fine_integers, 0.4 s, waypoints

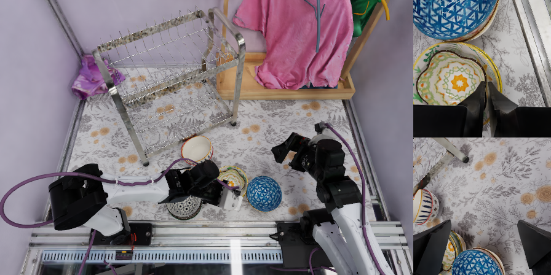R 224 -233 166, 83 24 -49, -2 -88 -47, 89. L 110 -42 69, -3 -76 -64, -91 28 -29, 4. Camera -181 12 965, 50 1 -87, 0 -100 -1
22426,-23278,16583,-23811,3400,-12756,8950,10997,-4209,6870,13353,-20903,9485,419

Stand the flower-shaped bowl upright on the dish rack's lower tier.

20501,-20192,17032,-24607,8991,-6430,6069,11157,-4206,7299,13436,-20926,9598,0
